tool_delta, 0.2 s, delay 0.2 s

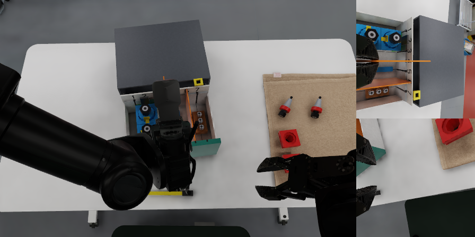R 197 718 137, -49 86 13, -25 0 -97, 37. L -29 654 272, -8 79 61, 99 0 13, 3. Camera 850, -1 92 39, 100 1 0

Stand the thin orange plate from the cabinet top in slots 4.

R500500500500500500499 L493500510500499500497
